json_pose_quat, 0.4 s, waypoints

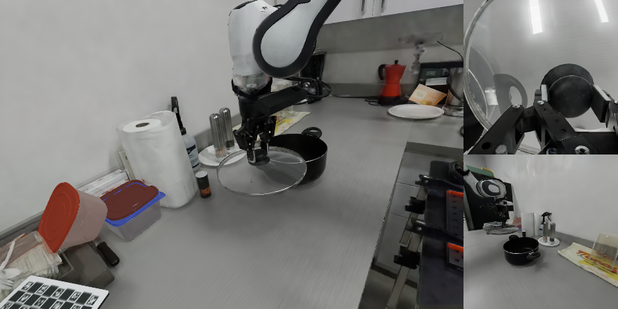R 566 153 196, 0 -1 -100, 18 98 -1, 47. Camera 255 597 481, 60 -66 -45, -77 -62 -13
{"arm": {"position": [0.566, 0.153, 0.196], "rotation": [0.000, -0.093, -0.996, 0.006], "gripper": 0.047}}

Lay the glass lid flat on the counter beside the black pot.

{"arm": {"position": [0.563, 0.322, 0.185], "rotation": [-0.003, -0.094, -0.996, 0.001], "gripper": 0.008}}
